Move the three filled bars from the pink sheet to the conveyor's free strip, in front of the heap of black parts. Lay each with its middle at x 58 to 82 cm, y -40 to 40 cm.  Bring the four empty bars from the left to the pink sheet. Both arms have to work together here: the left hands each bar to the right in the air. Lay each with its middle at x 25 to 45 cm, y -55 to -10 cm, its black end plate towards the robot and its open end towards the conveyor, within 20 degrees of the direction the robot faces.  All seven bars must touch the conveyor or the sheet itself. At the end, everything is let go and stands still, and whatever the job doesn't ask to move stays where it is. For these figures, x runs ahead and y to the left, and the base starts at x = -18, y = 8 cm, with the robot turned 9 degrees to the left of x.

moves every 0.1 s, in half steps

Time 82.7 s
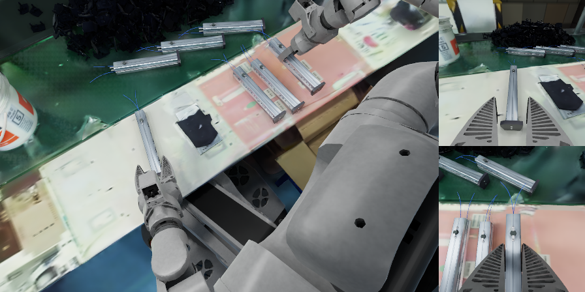C569 R551693405476593529579501561033e630605333 L452688306466556576591501541063e509643165 E500542

R500510497499498498490e502484503
R500508497e502482506
R502506499
hold
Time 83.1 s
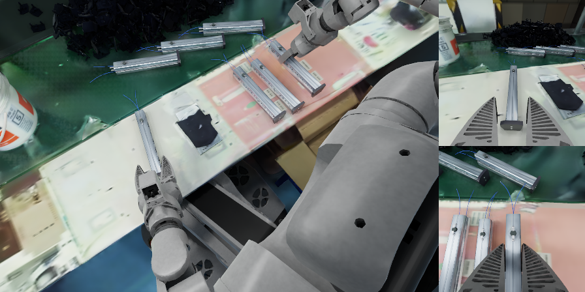C569 R552695404477593528579501561033e630604333 L452688306466556576591501541063e509643165 E500542

hold
hold
hold
hold
R500512500 L494514515500502500500
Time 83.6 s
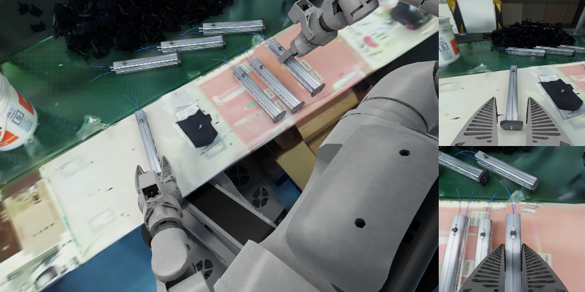C569 R551695404477593528579501561033e630604333 L452688307466556576591501540063e509643166 E500542

R499524498 L487530531500504500500
R501532494 L484540541500506500500
R500532497 L483540547502506499500
R499528498500502500490 L485540545
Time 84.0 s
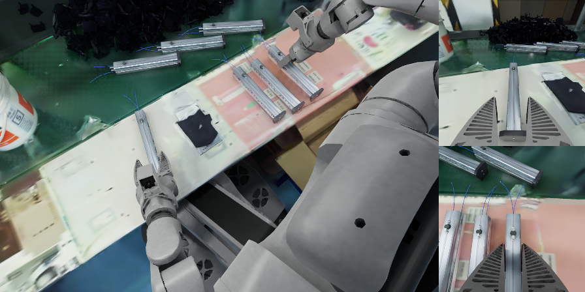C569 R552701403477593528579501561033e630605333 L449696314468556576592501538063e504648171 E500542

R497524500 L487540541
R497518502 L490540536
R500514503 L488538530
R498506501500500500522 L492522519503502500460
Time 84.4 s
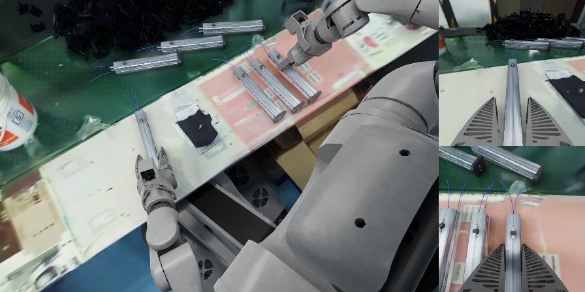C569 R552705403477593528579501561033e630605333 L447704320469556577593501537055e501652176 E500542

R498502501500500500522 L496506508503502500460
R497500500500500500521 L501500502500502500460
R499500498500500500505 L503500500500500500463
L503500500500500500463
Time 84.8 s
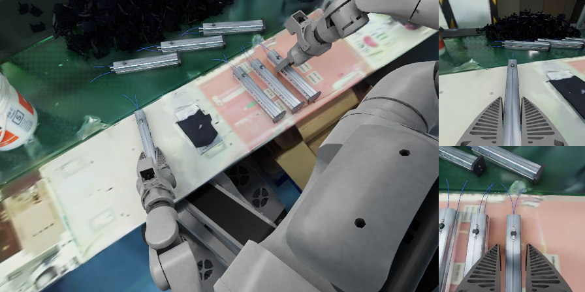C569 R552705403477593528579501561053e630605333 L446704320469555577593501537038e500652177 E500542

L503502500500500500463
hold
R500476500 L501480502
R500450500 L500462500
R498436497 L500448500
R497438493498500501500 L498442501
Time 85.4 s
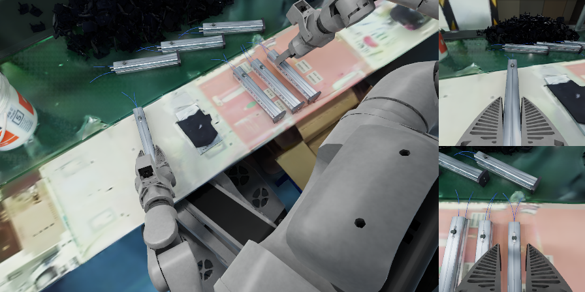C569 R550694404476593529580501561053e630604334 L447697320469556577593501537038e500652178 E500542

R478444492496502508500 L499442511501502504490
R465450492494506512500 L499442521501502507490
R452456495497506515510 L499448531500502513490
R445460498498508517510 L496452537501502517490
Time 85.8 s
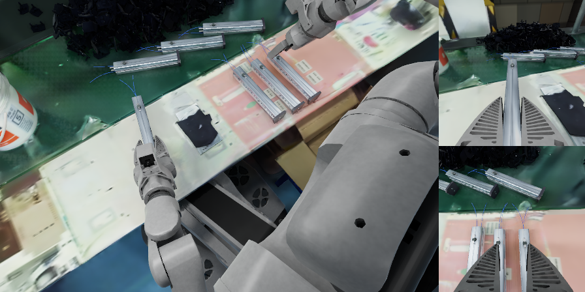C569 R542685402469591527581510557059e629603334 L448687325467554577593506536038e496655182 E500542

R436462500498508520506 L498458542501502520490
R434464501499508521500 L495462545499502521490
R433466500498508522500 L495466548500502523490
R433470497496508521500 L493470549500502523490
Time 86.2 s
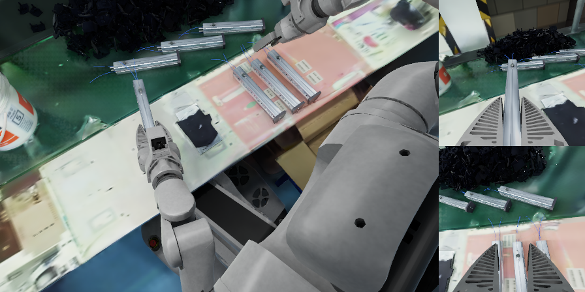C569 R529678402458586528582523552061e629604335 L449681334461549578592519534038e490658190 E500542

R432470498496508521500 L497472551500502523490
R429470498498508522500 L494470551499502524490
R430468499498508522500 L494474551499502524490
R431466497498508522500 L493472552500502526490
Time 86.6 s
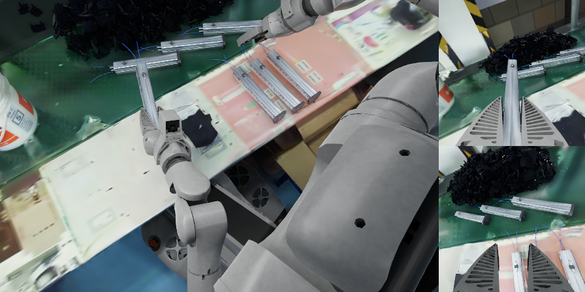C569 R516672402447580529581536546061e628606335 L450677344456543579589534531038e484660200 E500542

R431468497496508521500 L496472552502502524490
R431468497495508522500 L497470554502504524490e487504551
R429466498498508522500 L498470555500504523490e490504554
R429466498498508522500 L504472556500504523490
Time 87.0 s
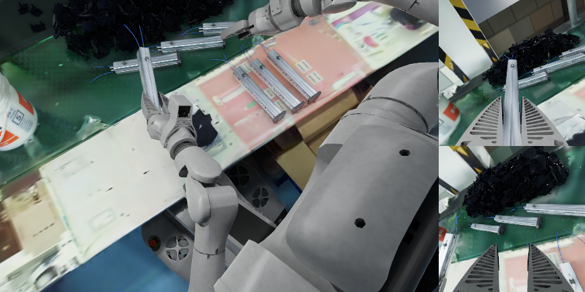C569 R503667402438572530577549540061e627609336 L450673354451536580583548529038e481660209 E500542

R428464496498508522500 L501472556500502523490
R429464498498508522500 L497470554502502524490
R431464497498508522500 L498468555502502524490
R431464497498508522500 L498468555502502524490
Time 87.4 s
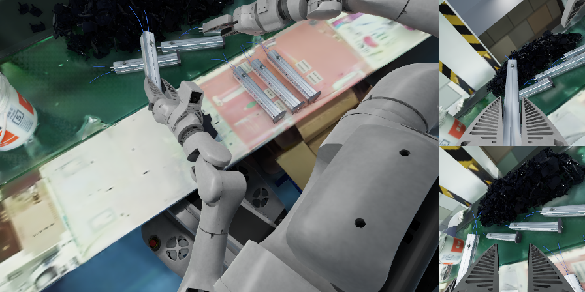C569 R489661401430563533571561534061e625611337 L451669364448528581575561527038e478660219 E500542

R429464498498508522500 L499466557502504524490
R429464498498508522500 L501466556502504524490
R429462498498508522500 L500466554502502524490e496490549
R432462498498508522500 L500468554500502523490e500490548
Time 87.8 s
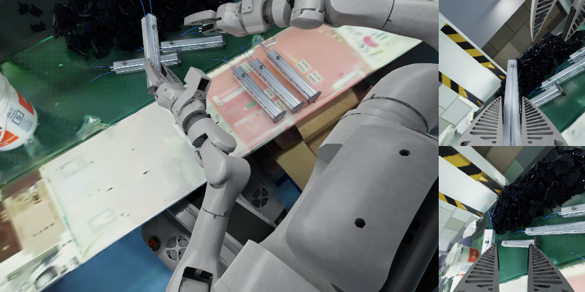C569 R476655401423553536563572528061e622613340 L451664374446520582564573525038e475658229 E500542

R456472499498504514500 L503480536500502513490
R463476499499502511500 L504482530502502512490
R460480498498504514500 L504480530501502514490
R460478498500504513500 L502478532501502514490
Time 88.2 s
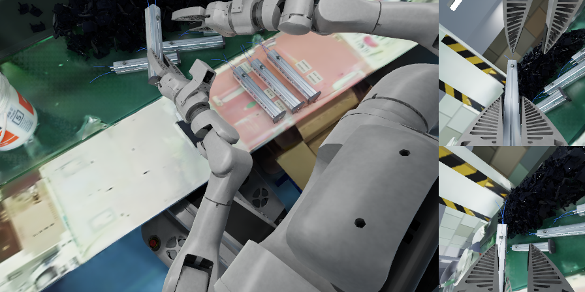C569 R468652400420547538557578525061e619613343 L452663380446515582558578524038e475657234 E500542

R470480498500502510500 L499480524502502509490
R476482499501502507500 L499484518502502509490
R479488499499502506500 L501486517501500507490
R480488498499502506500e488516504 L501486514501500507490
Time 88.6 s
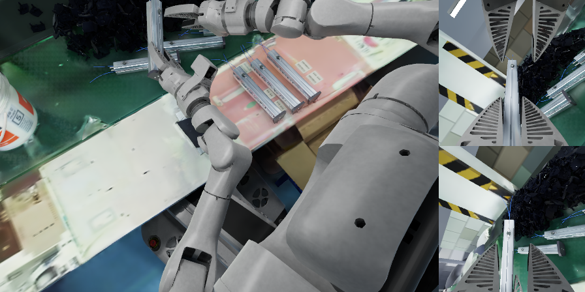C569 R464650400419543539554581524061e617613345 L453661384446513583554581523038e474656237 E500542

R483490498499502506500e490520500 L499486511
R484480502501502507500 L496490508501500504490
R487484503 L498488510502500506490
R487490500501500504500 L500488510
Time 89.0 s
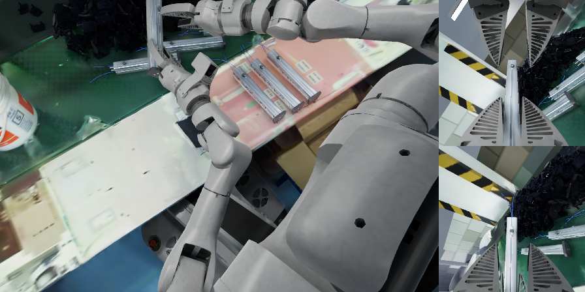C569 R461648400418541540552582523061e615616346 L452660385446511583552582523038e474655239 E500542

R486490498 L500488510501500504490
R492494499500502503500e492520496 L501490507
R496496501e495522494 L500492503
R497488502 L498494501
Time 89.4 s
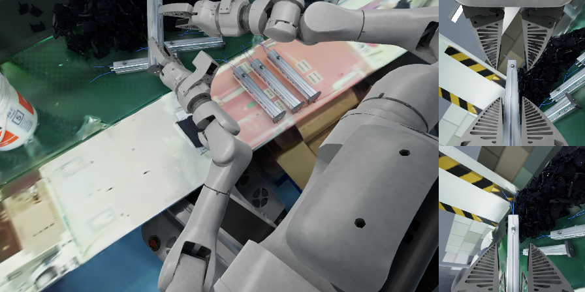C569 R460648400418540541551583522061e614618346 L453660386446511583551583523038e474655240 E500542

R497492500 L498494501
L498494501
L500496500
hold
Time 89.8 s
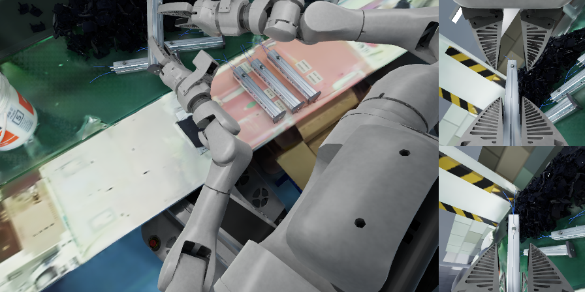C569 R460647400418540540551583522061e614618346 L453659387446510583551583523038e474654240 E500542

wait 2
R485506507500498500500
R468514515497498500500
R459518525
R452508533501500502500e456506538
